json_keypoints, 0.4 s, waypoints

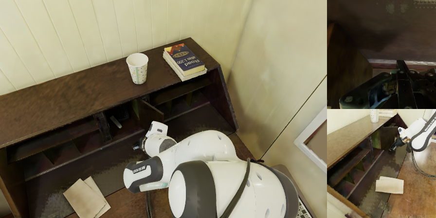R 645 -133 51, 66 7 -75, -13 99 -1, 0. Camera 148 -2 897, 57 -28 -77, -44 -90 0
{"arm": {"points": [566.3, -141.5, 140.9, 646.7, -142.6, 51.3, 644.2, -122.7, 51.0]}}

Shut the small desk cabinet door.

{"arm": {"points": [492.1, -219.4, 177.4, 563.5, -244.4, 83.6, 566.8, -224.3, 83.0]}}
